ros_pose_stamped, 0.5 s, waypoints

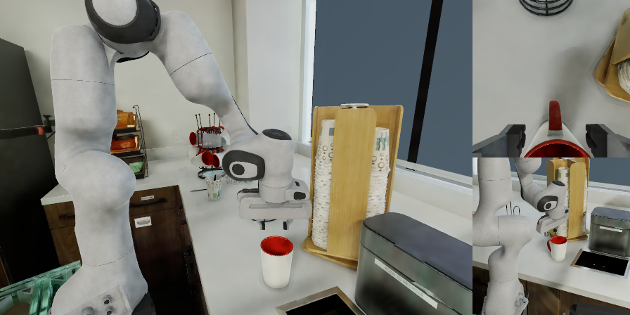R 411 -147 136, 10 14 -99, 78 -63 0, 54. Camera -14 -582 506, 55 80 -26, 82 -58 -4
pose: {position: {x: 0.4107, y: -0.1468, z: 0.1360}, orientation: {x: -0.898, y: -0.431, z: -0.077, w: 0.039}}
gripper: {position: 0.0536}

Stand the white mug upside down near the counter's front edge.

pose: {position: {x: 0.4182, y: -0.1408, z: 0.1034}, orientation: {x: -0.898, y: -0.431, z: -0.078, w: 0.039}}
gripper: {position: 0.0407}
